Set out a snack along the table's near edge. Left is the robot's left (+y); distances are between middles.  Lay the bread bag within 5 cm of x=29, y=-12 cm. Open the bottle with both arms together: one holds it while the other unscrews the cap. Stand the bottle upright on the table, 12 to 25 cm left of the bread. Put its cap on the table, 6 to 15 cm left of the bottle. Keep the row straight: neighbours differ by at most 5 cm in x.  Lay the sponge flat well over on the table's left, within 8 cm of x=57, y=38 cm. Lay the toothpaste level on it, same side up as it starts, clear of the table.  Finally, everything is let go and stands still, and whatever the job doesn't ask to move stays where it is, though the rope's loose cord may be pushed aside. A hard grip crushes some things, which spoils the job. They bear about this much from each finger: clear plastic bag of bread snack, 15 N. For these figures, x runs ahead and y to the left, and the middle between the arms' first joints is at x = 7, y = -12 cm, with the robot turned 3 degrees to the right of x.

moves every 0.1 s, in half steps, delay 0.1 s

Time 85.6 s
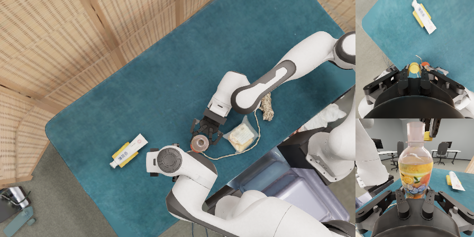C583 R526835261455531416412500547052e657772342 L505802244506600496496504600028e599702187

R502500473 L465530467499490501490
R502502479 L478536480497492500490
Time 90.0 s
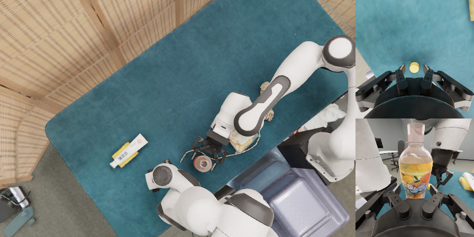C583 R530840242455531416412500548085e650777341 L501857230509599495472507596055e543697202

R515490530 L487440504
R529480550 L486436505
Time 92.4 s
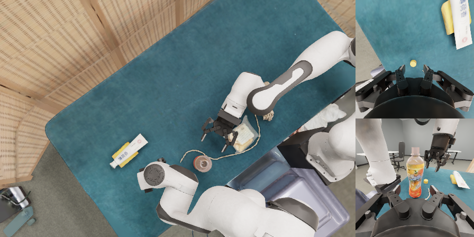C583 R540833260455531416412500548085e671771343 L496838232509599495472508596055e567694200

hold
hold
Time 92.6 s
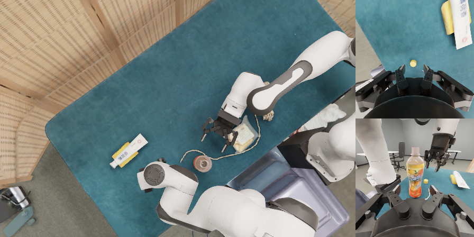C583 R540833260455531416412500548085e671771343 L496838232509599495472508596055e567694200

hold
hold
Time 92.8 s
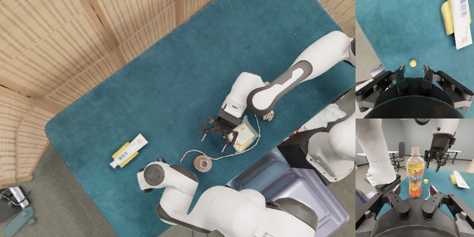C583 R540833260455531416412500548085e671771343 L496838232509599495472508596055e567694200

hold
hold
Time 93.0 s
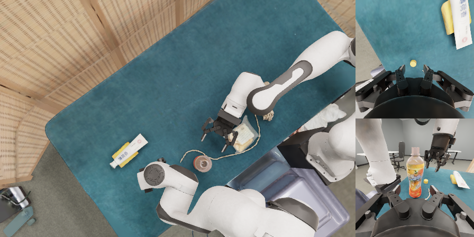C583 R540833260455531416412500548085e671771343 L496838232509599495472508596055e567694200

hold
hold
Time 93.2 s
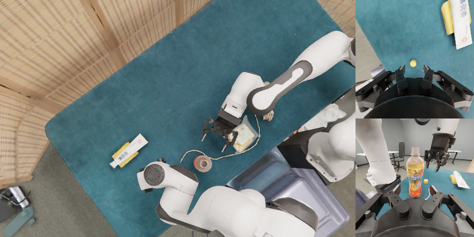C583 R540833260455531416412500548085e671771343 L496838232509599495472508596055e567694200

done
